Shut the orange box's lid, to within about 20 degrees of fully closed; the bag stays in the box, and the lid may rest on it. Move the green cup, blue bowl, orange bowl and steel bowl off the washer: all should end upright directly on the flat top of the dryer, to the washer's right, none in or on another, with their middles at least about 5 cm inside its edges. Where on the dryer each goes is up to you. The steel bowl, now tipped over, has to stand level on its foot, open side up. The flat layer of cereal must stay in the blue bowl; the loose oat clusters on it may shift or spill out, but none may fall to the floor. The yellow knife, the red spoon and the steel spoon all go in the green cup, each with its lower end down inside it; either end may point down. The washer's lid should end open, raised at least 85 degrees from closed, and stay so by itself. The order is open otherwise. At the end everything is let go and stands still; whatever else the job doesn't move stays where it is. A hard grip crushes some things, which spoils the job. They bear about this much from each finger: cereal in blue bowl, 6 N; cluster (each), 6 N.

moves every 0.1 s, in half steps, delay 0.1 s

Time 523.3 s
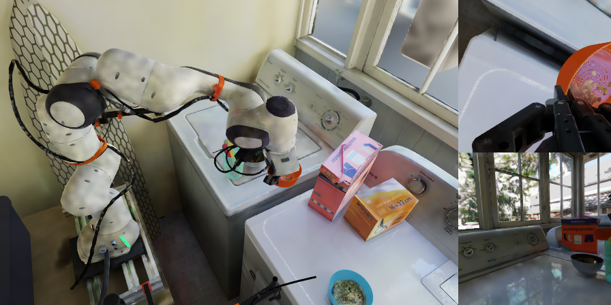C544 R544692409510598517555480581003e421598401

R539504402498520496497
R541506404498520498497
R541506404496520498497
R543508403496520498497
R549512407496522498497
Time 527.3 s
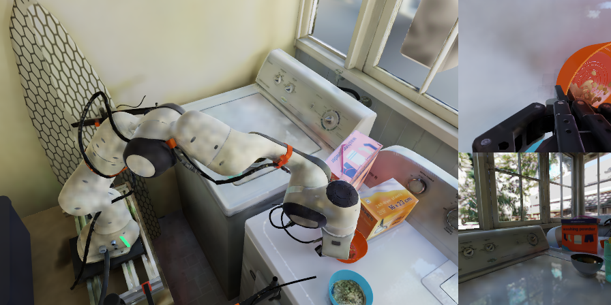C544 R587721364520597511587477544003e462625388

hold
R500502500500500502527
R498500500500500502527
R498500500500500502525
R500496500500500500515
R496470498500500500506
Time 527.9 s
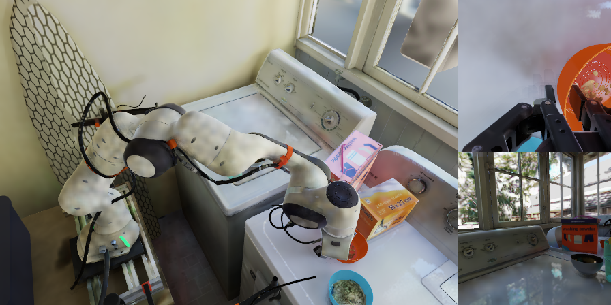C544 R586722364520597511587477544027e462625388

R492448497
R475426506498500502500
R454410521499500506500
R436424544499502510500
R422448562497504514500
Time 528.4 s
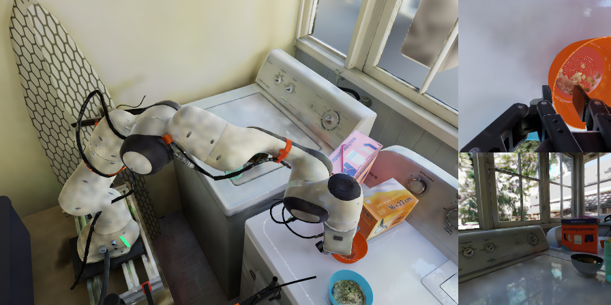C544 R587714364521597511587476543030e460622389

R411472573496504517500
R405488576496504517500
R405492574496504517500
R402492570494504517500
R402488568494504517500
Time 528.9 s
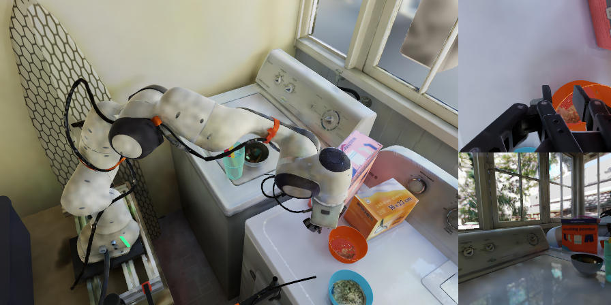C544 R577709379515598511590482540030e453615395

R402486568493504515500
R402484568493504515500
R404484568493504515500
R406486567493504515500
R408486569493504515500
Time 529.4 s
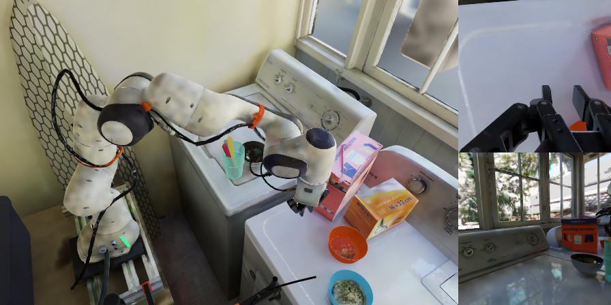C544 R566708394508599509592489537030e446609400

R412486571493504515500
R417486572493504515500
R423486576493504515500
R431486577493504513500
R439486578491504513500
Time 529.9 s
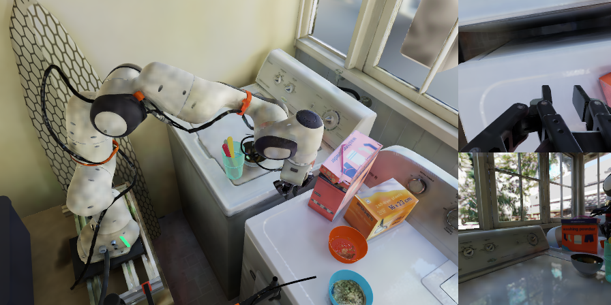C544 R556706409500600509594497533030e440606403

R447488579491504513500
R454488581491502513500
R462486580491502513500
R472484579491502513500
R479484578489504513500
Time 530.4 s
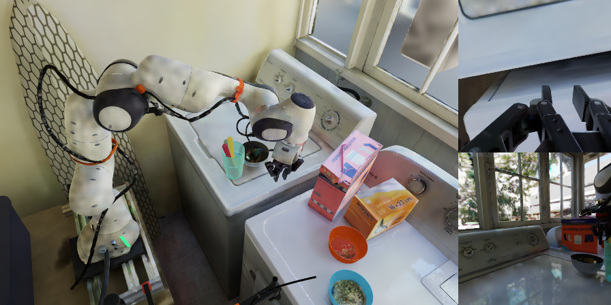C544 R549705427494600507595504530030e439605407

R488488580489504513500
R492492581489504513500
R496494581489504513500
R498494581489504513500
R500494580491504513500
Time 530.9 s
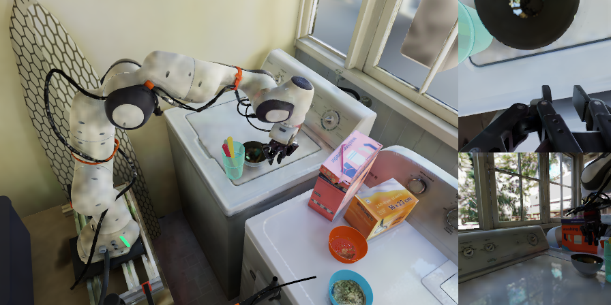C544 R546703445487599506596511526030e442607412

R502494578491502513500
R503494552491502511500
R502494546493502509500
R502494540493502509500
R502492538493500509500
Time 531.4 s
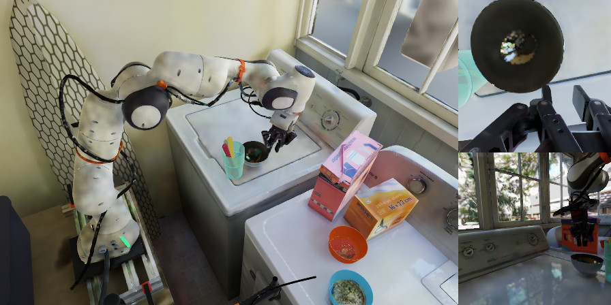C544 R546703459481598504596517524030e448612417

R499492534493500507500
R499498528495500507500
R498504518494500505500
R495508513494500505500
R495508509494500505500
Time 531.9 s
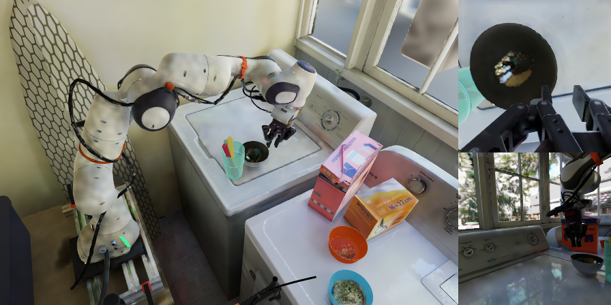C544 R546703466479598503595520522030e451616420

R493506509494500505500
R493506509
R492502505
R494500503
R494498501
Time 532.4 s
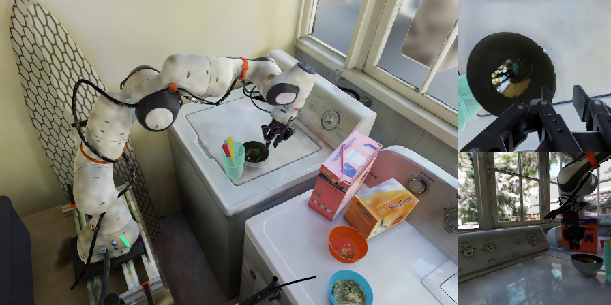C544 R546706469477597502595522521030e452617421

R496496498
R496496498
R496494496
R496494496
R496494496
R496496496
R497498494
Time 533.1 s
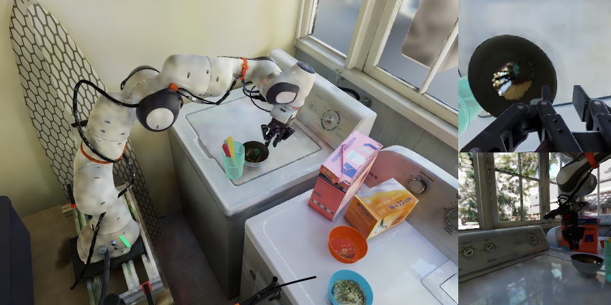C544 R545705469477597502595522521030e452617422

R499500494
R501500494
hold
hold
hold
